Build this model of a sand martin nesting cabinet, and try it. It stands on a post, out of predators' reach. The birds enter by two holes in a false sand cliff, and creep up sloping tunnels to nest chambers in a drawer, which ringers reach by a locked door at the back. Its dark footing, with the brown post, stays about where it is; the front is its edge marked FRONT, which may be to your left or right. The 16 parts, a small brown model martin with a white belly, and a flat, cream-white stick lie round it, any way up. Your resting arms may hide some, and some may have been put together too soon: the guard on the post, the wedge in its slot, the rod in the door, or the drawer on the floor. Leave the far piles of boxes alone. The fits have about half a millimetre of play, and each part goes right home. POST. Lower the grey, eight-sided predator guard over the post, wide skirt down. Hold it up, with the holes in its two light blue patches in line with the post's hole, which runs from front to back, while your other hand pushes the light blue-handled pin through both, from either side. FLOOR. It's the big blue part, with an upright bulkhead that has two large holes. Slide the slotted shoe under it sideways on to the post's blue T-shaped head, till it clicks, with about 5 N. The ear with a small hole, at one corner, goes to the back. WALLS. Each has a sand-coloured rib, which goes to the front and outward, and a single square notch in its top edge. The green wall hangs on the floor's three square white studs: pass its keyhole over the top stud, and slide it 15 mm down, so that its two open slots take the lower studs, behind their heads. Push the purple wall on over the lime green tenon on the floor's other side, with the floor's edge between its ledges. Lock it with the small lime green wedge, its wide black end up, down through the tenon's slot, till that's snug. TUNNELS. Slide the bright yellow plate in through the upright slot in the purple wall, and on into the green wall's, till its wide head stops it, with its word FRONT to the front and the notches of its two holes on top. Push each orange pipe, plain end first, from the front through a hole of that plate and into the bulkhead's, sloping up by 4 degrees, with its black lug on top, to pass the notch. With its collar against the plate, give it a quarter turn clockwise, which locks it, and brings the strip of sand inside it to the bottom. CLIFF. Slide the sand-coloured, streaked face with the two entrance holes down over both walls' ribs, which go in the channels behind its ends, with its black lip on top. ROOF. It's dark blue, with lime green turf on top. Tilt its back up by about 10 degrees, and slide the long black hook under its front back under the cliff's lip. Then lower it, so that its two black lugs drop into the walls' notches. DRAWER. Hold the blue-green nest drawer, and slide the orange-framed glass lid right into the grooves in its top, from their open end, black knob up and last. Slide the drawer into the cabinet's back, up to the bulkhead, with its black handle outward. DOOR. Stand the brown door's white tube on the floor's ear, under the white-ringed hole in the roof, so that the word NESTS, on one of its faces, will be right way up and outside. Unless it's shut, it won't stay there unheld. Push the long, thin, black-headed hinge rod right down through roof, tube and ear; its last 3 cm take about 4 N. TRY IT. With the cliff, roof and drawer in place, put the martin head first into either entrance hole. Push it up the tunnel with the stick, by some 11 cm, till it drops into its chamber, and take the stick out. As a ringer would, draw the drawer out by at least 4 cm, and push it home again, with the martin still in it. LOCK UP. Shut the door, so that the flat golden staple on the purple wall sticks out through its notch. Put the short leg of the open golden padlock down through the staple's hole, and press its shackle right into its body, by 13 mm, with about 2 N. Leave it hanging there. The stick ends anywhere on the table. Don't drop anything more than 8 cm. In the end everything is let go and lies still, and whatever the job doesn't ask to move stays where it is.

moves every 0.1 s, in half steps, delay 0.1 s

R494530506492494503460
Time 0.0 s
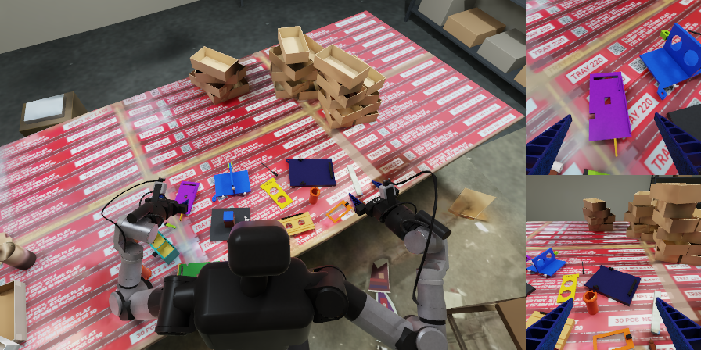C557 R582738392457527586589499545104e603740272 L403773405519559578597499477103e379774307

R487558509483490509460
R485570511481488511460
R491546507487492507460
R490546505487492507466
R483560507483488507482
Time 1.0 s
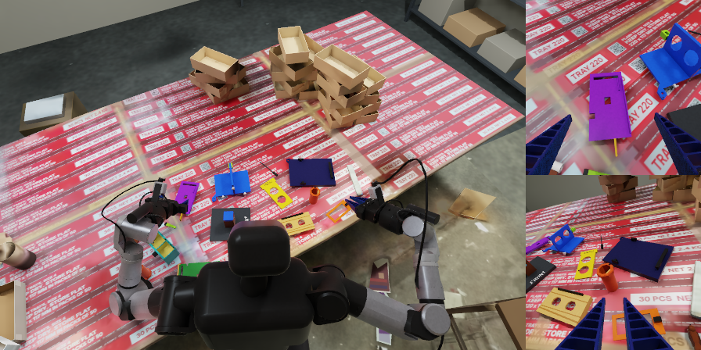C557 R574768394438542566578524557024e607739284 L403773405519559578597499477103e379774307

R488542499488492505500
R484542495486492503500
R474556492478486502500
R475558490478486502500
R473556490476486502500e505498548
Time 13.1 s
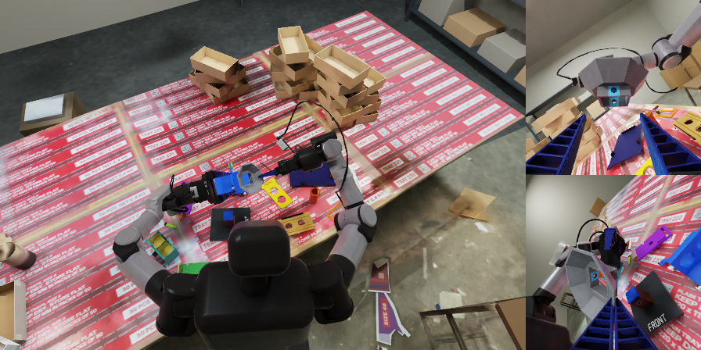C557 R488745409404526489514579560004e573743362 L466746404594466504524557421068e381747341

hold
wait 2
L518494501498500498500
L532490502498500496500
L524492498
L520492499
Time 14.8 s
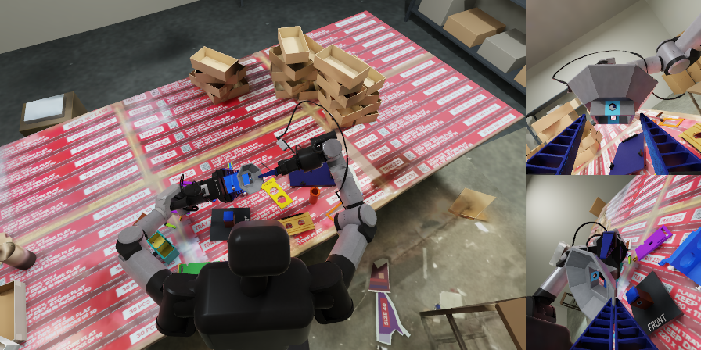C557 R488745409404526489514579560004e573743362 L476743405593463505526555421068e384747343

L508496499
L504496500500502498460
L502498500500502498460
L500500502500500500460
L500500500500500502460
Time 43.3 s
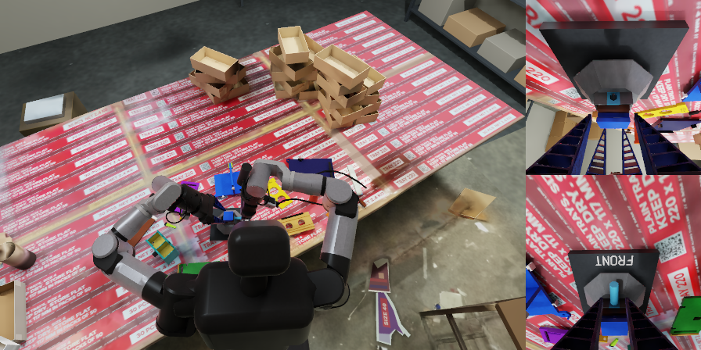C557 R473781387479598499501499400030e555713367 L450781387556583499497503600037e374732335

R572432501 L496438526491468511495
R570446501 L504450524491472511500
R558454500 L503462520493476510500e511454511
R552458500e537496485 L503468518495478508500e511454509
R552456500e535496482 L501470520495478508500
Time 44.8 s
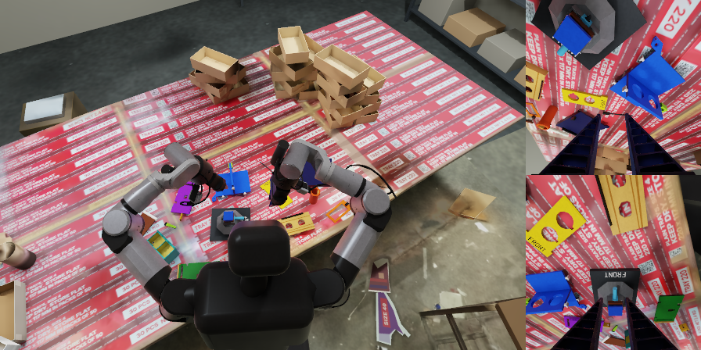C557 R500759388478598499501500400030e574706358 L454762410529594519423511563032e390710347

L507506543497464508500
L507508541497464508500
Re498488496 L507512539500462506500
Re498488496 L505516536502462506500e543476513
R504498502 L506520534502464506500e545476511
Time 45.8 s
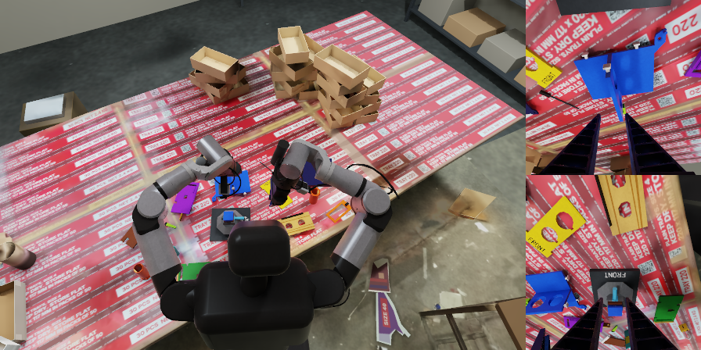C557 R500759388479598499501499400030e574705358 L458770428503596529400503502032e411704357

L499508508502492502500
L501508510502488502500
L503510508500488502500
L499508508500490502500
L497508508502490502500e512492501
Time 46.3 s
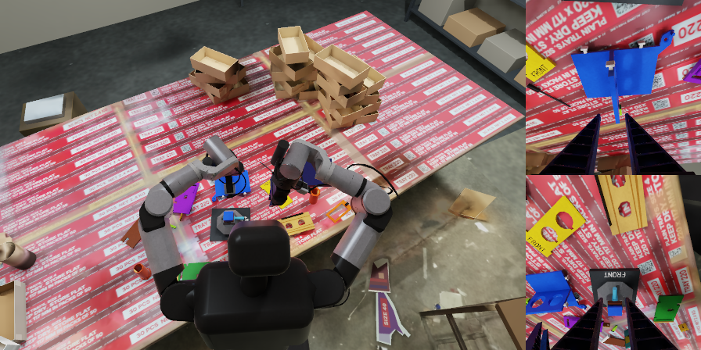C557 R500759387478598499501499400030e574705358 L458772430498595530400501492032e416705358

L500508506502490500500e512492499
L500506506502492500500
L500506504500494500500
hold
hold
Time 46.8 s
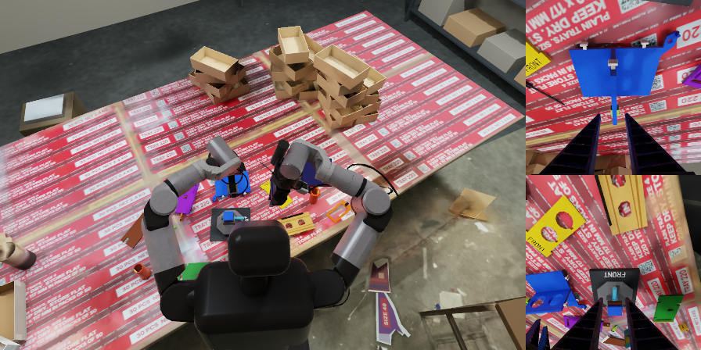C557 R500759387478598499501499400030e574705358 L459774431497595531401501486032e418705359

hold
hold
L496520506
L495540512498498502500
L495554516
L497554518
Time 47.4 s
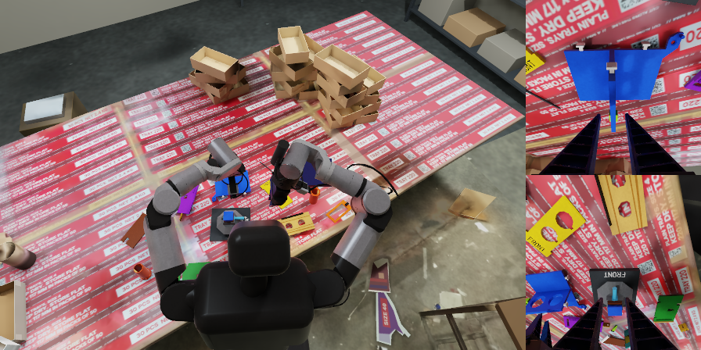C557 R500759387478598499501499400030e574705358 L458779433496595530401500485032e419707360

L495534510
L497528508
L499530512
L497534508
L498522506
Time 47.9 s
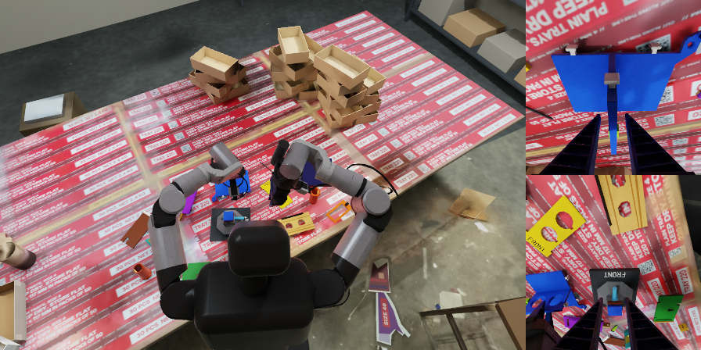C557 R500759387478598499501499400030e574705358 L457788436495595530401500485032e421712362

L498516506
L500516506
L500516506
L500512504
L498508504
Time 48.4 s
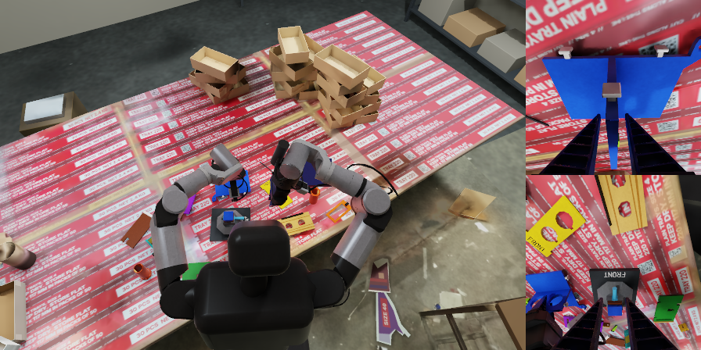C557 R500759387478598499501499400030e574705358 L457793437495595529401500484032e422715363

L500508504
L500510504
L500510504
L498508504
L500506502500500500467
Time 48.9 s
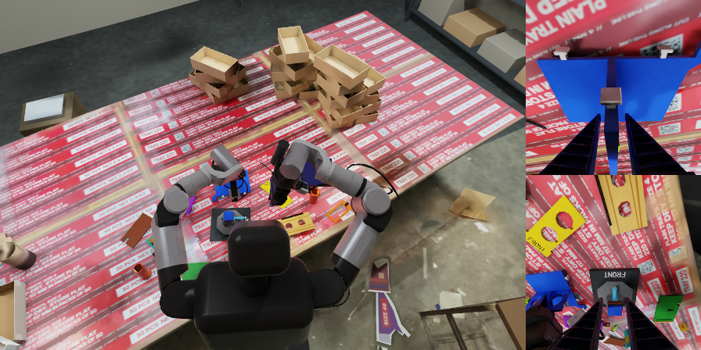C557 R500759387478598499501499400030e574705358 L457795438495595529401500484032e422716363

L500502500500500500467
L500500500500502500482
L500500500500502500492
L500500500500500500492
L500500500500500500492
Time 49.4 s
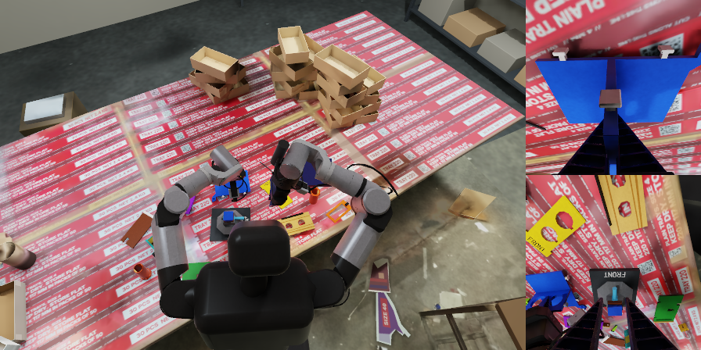C557 R500759387478598499501499400030e574705358 L457795438495595529401500485008e423716363

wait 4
L500472496498504504492
L502442494495508508492
L507436490491514515493
L507452482486518521492
L505450452493516512492
L501436428502512498492
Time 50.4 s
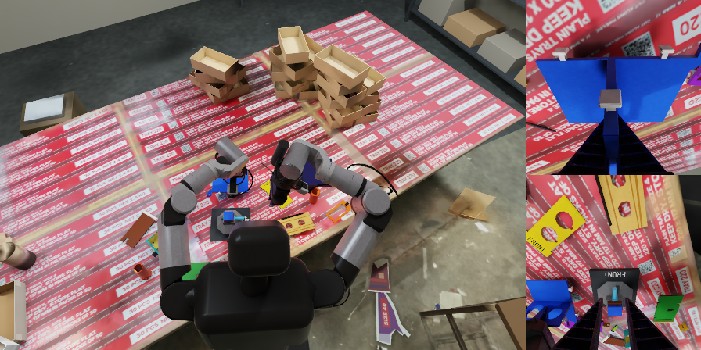C557 R500759387478598499501499400030e574705358 L457784433487596523401487497008e427712362

L501448422507512490492e409430460
L507464428509508483492e413448456
L501472430509506483493
L503482458505506490492
L505494462502504496492
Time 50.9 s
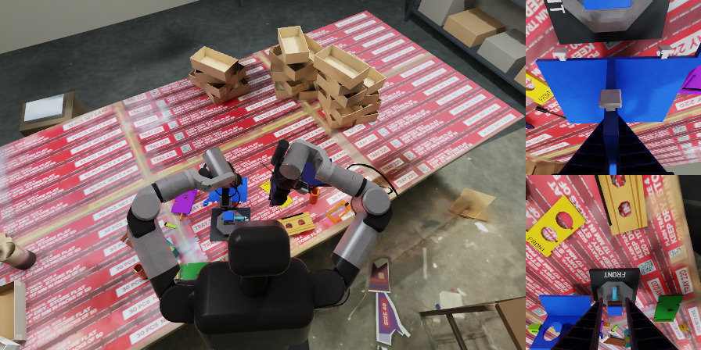C557 R500759387478598499501499400030e574705358 L457773416499596529400498502008e407699353

L501502456
L499502456500502498492e469506488
L502500476e478514496
L501502480
L500502478
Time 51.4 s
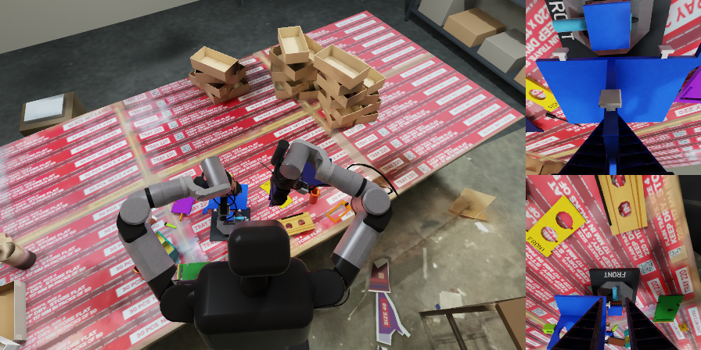C557 R500759387478598499501499400030e574705358 L457774408501596530400500504008e401699350

L499502480
L501500484
L501500488
L501498490
L501498490
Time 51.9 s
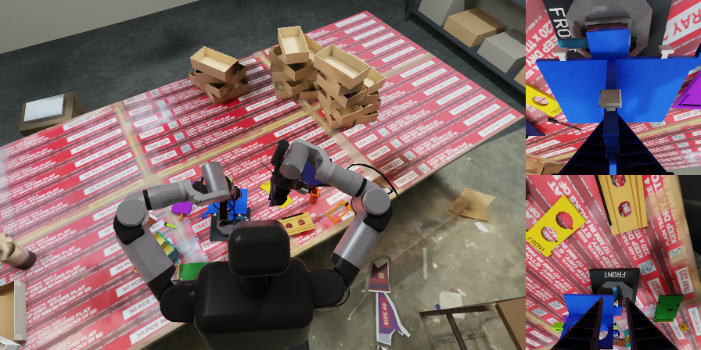C557 R500759387478598499501499400030e574705358 L457775403501596529400500504008e399699349

L501498490e492508499
L501498492e492508499
L501500492
hold
hold
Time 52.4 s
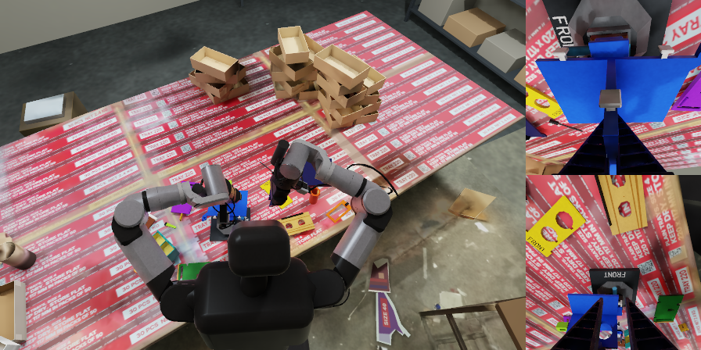C557 R500759387478598499501499400030e574705358 L457775401501596529400500504008e398700349

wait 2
L500502498
L500504494
L501506492496500500492
L500506494
L500504494
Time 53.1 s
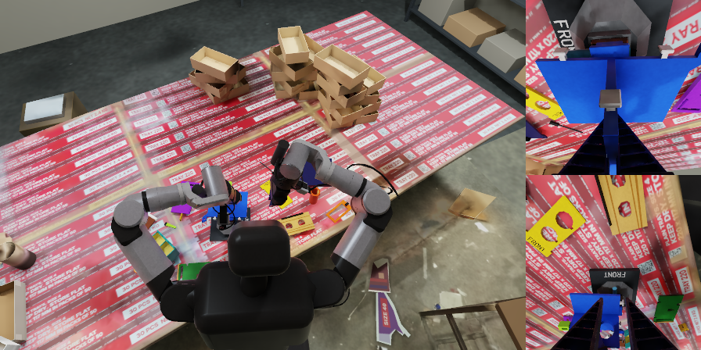C557 R500759387478598499501499400030e574705358 L457775400501596529400500504008e398700348

L501504490
L501504492
L498502496
L496502496
L496502494500498500492
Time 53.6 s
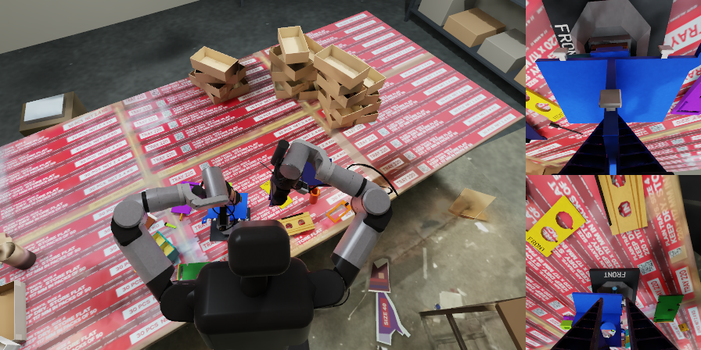C557 R500759387478598499501499400030e574705358 L457776398501596528400500503008e397700348

L497500490500494500493
L499500488
L499500488
L499502488
L499502490500498500492
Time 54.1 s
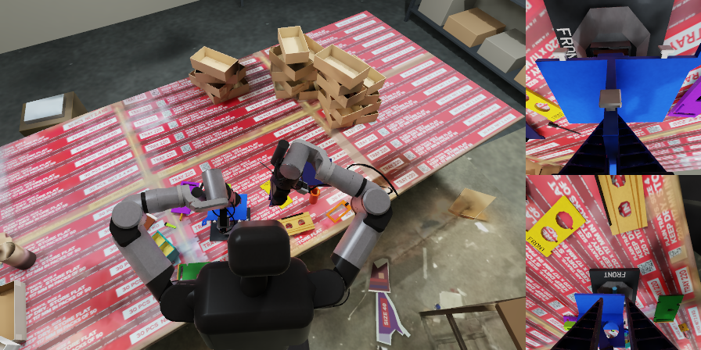C557 R500759387478598499501499400030e574705358 L456776396501596529400501501008e397699347

L499502488
L499500488
L499500488500498500493
L499500490
L499500490
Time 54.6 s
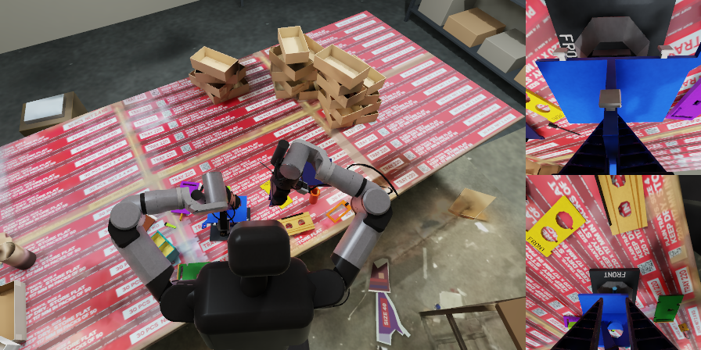C557 R500759387478598499501499400030e574705358 L456776394501596529400501499008e396699347

L499500490
L499500488
L499500490
L501500490
L499500488
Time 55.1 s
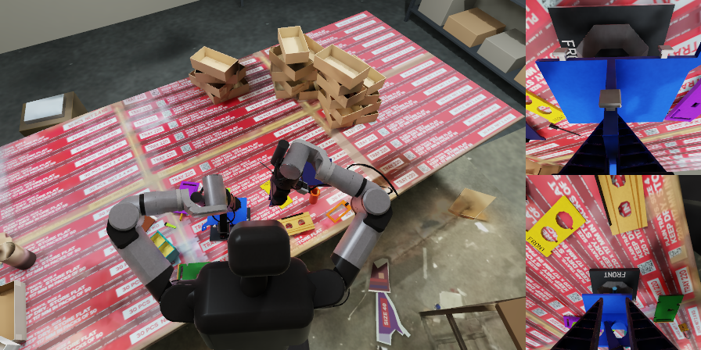C557 R500759387478598499501499400030e574705358 L456776392501596529400501499008e396698346

L499500488
L499500490
L499500490
L499502488
L499502490
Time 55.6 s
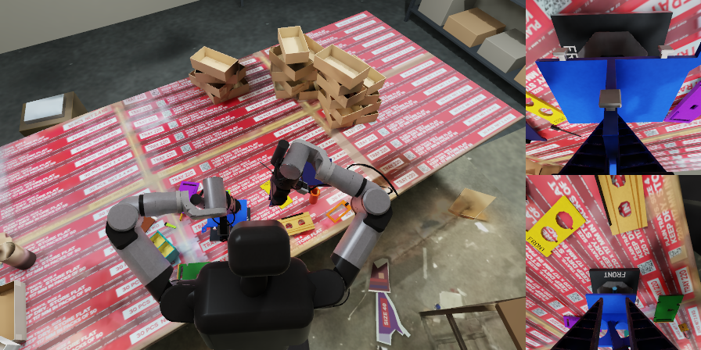C557 R500759387478598499501499400030e574705358 L457776389501596529400501499008e395698346

L499500490
L499502488
L499502490e498508504
L499502492
L501502492
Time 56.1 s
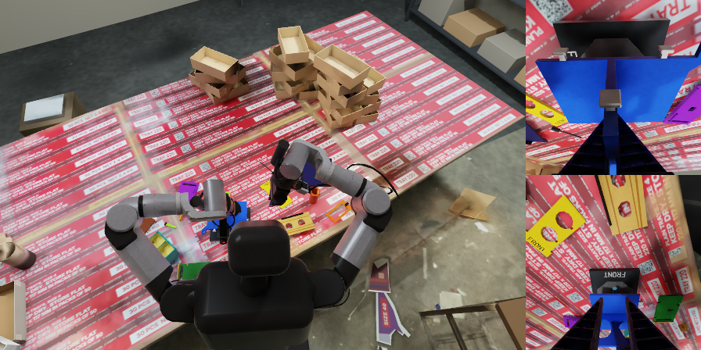C557 R500759387478598499501499400030e574705358 L456775387500596529400501499008e395698345

L500502494
L500502494
L500502494
L500502496
L500502496
L500502494
L500502494
L500502496
L500502496498500502522
L500502494498500502522
L500502498500500500517
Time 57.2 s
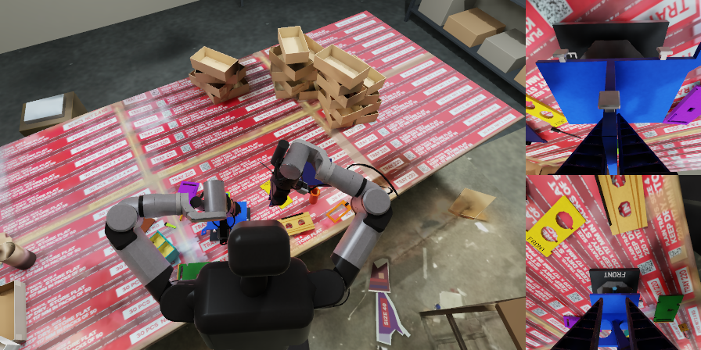C557 R500759387478598499501499400030e574705358 L456776387500596529400500499019e395698345

hold
hold
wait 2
L498484494
L499466488
L503438484
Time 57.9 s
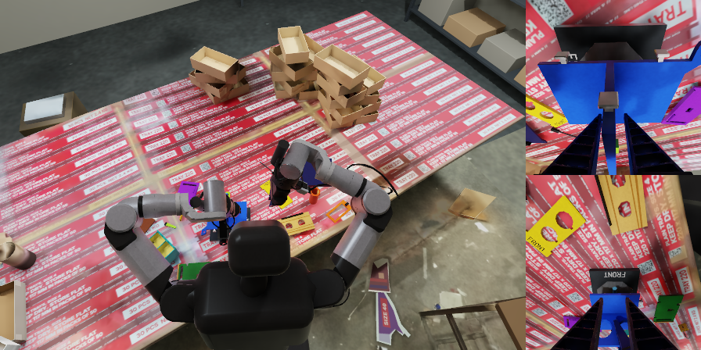C557 R500759387478598499501499400030e574705358 L456773385500596529400500499029e394697344

L501422480
L497430464496502496519
L492448447491502491519
L486484439483502491511
L484512437479504490500
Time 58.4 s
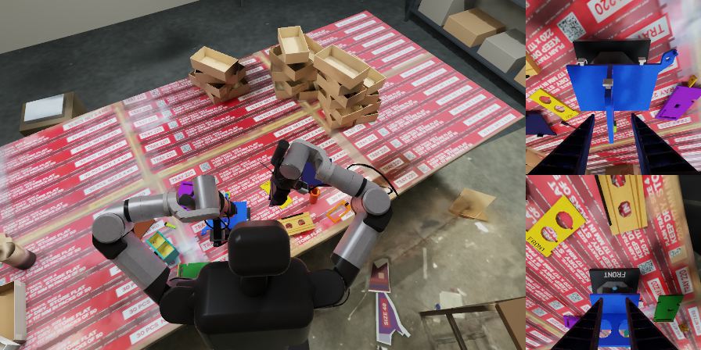C557 R500759387478598499501499400030e574705358 L455759374505598521400505500048e390694337

L483524435477502490500
L487526435475498490500e469526488
L491530435470496492500e478524494
L494524449476496496500
L493526453476494498500
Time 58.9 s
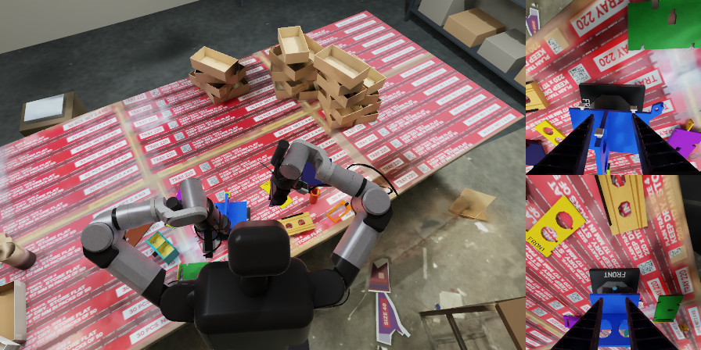C557 R500759387478598499501499400030e574705358 L452765359511599500401511497048e383698334

L494534441468492498500
L495524460476494498500
L495526462478494500500
L494536449472494502500
L495530456476496502500
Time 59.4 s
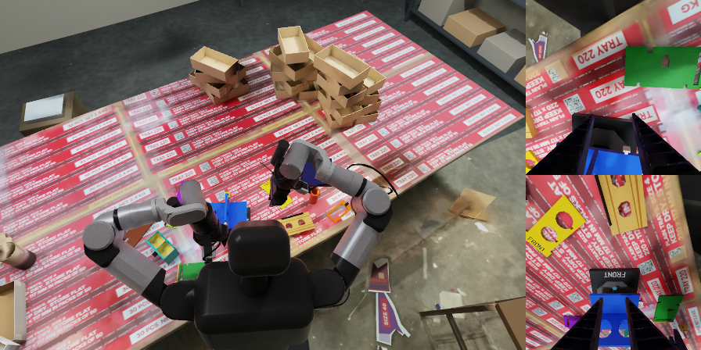C557 R500759387478598499501499400030e574705358 L450773347513597478401510489048e382701335

L493532457480500503500
L489544451478502504500e505504510
L486548449476504504500e507504513
L488528469486502503500
L490524477490504503500
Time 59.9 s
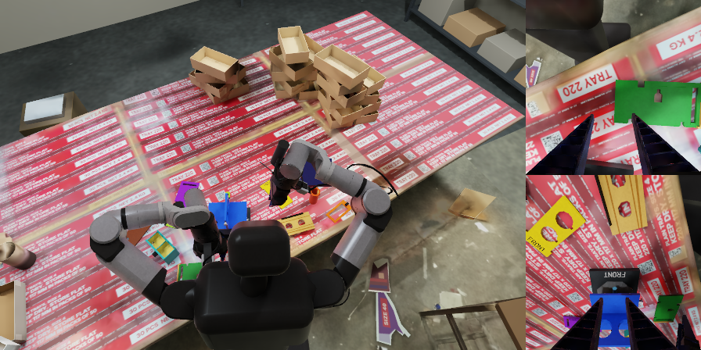C557 R500759387478598499501499400030e574705358 L448782336510591460401505488048e383704338

L487528479492506503500
L487528479492506503500
L491522483494504504500
L493518487496504504500e510492507
L493516489496502502500e510488503
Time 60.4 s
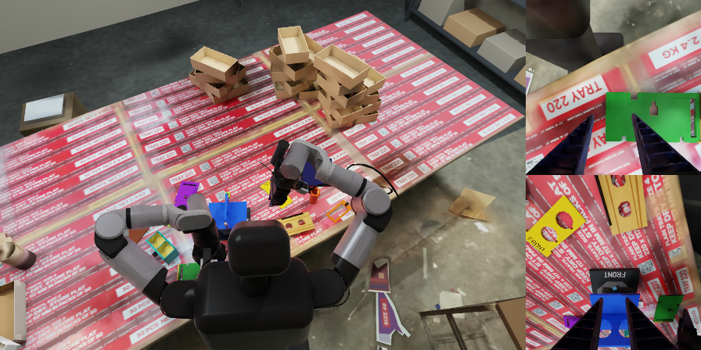C557 R500759387478598499501499400030e574705358 L445789331505588453400501491048e383706340

L493512491496502502500
L495508492
L498508494
L496508494498502500500
L496508494496502502500
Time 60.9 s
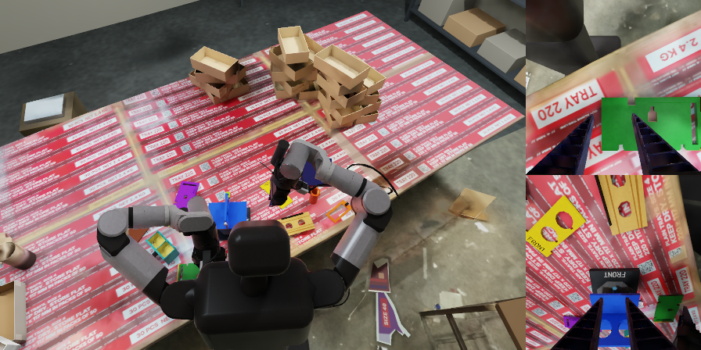C557 R500759387478598499501499400030e574705358 L444791329504587451400500493048e384705340

L496508496e508494505
L498504500e506492500
hold
hold
hold
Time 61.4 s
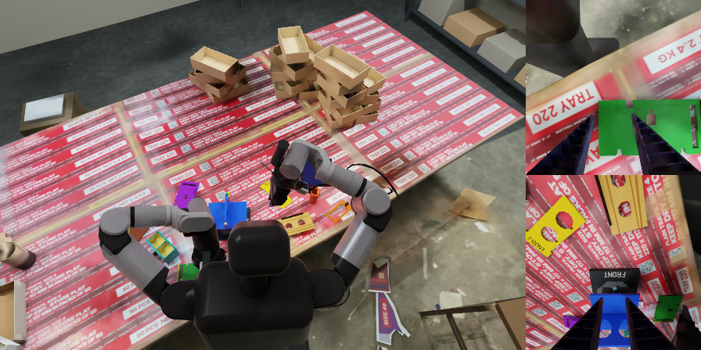C557 R500759387478598499501499400030e574705358 L443792328503586450400499493048e385705341

L502518494
L503532490
L499524488
L499520490500502500500
L501520492
L501518490
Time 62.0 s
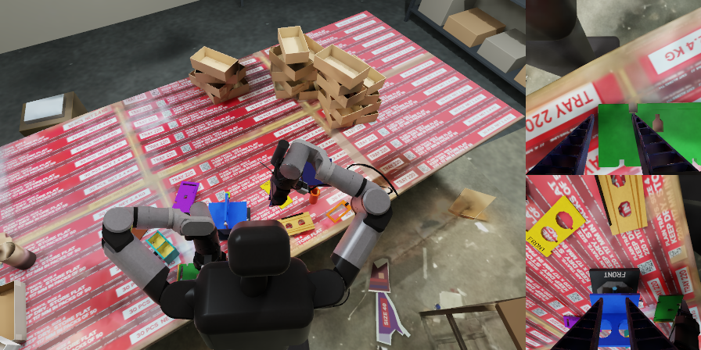C557 R500759387478598499501499400030e574705358 L444798327503587450400500494048e386707343

L500512494
L498510496e494518502
L498510496e494518502
L500510496
L500510496
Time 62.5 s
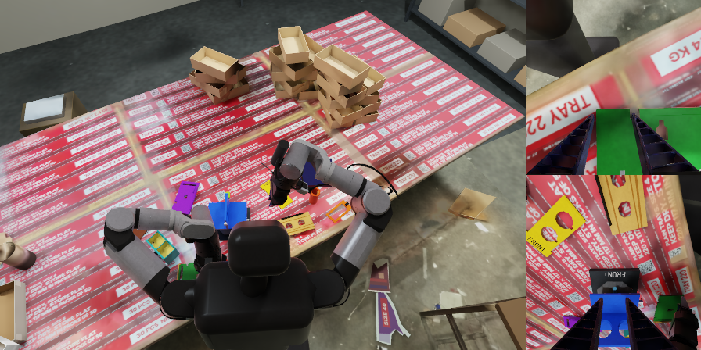C557 R500759387478598499501499400030e574705358 L444801326503587450400499494048e385710344

L500510496
L500510496
L498506496
L498502498498500500460
L500502500498500500460
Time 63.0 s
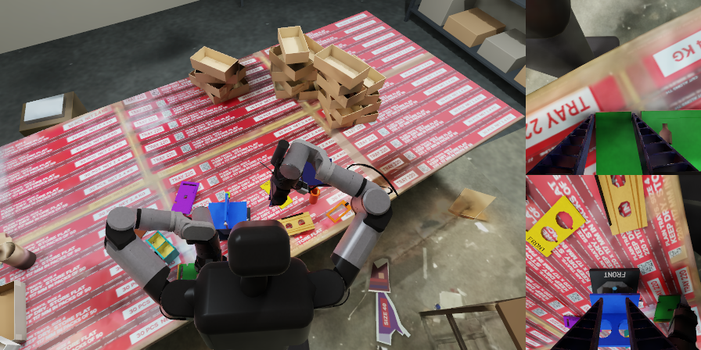C557 R500759387478598499501499400030e574705358 L444803325503587450400500494046e386711344

L500502500500500500460
L500500500500500500460
L500500500500500500460
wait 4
L500472500
L502444500500498498490
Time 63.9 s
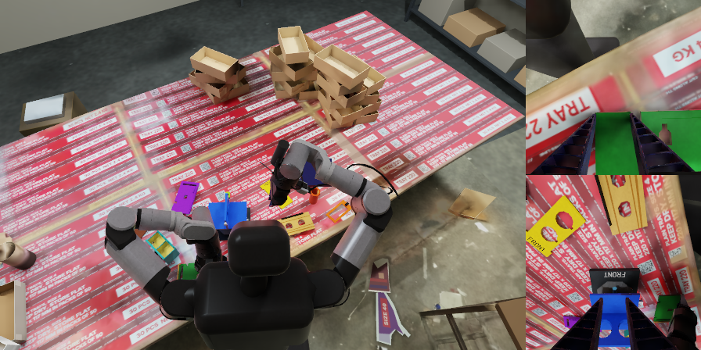C557 R500759387478598499501499400030e574705358 L444802325503586449400499494043e385711344

L517434509499492490490
L531436514495486484490
L525454516497488486490
L529458520495486484490
L539450523492482477490
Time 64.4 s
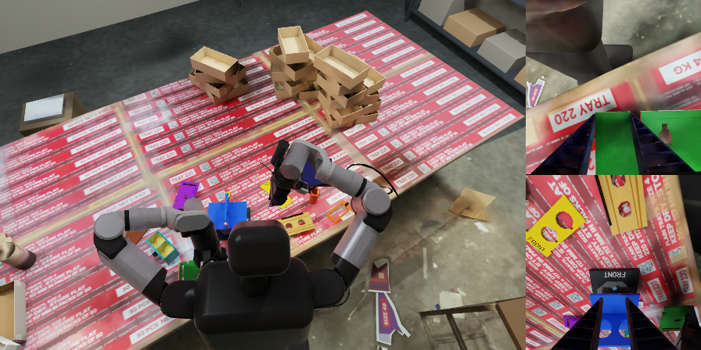C557 R500759387478598499501499400030e574705358 L449788327516583447402509485043e381706338

L529464522495484484490
L527464522497484484490
L536450527496482478490
L528458526497486482490
L524458528499486482490
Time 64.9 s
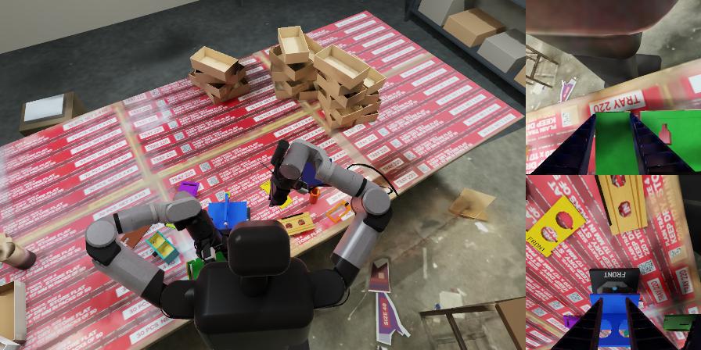C557 R500759387478598499501499400030e574705358 L458776332538575446408525470043e378706333

L530448532500484478490
L526454532499484480490
L522452532501484480490
L524444536502484478490
L522450534501486480490
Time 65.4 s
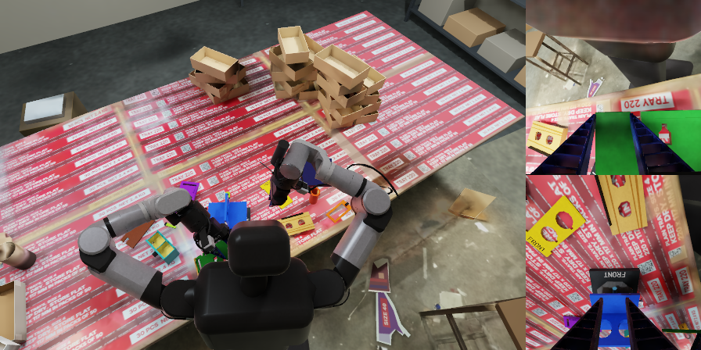C557 R500759387478598499501499400030e574705358 L464764340558566452419541458043e375706329

L518450535501486480490
L517444537504484478490
L517446537503484480490
L513446537503484482490
L513442541505482480490
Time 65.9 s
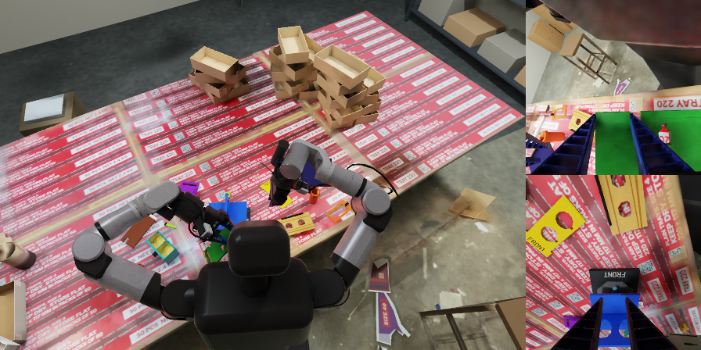C557 R500759387478598499501499400030e574705357 L469750348575554462434556449043e373706324

Re498490498 L511442539505484480490
Re498490498 L509444539505484480490
L507442543505482480490
L505442540505484482490
L505442542505482482490
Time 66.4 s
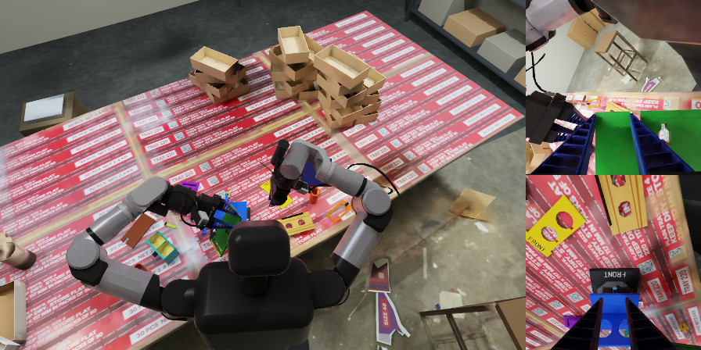C557 R500759387478598499501499400030e574704357 L472734359589539478455569443043e371705320

L505440544507480482490
L503444540507482482490
L501444542505482482490
L499444546503480482490
L499446544505482484490
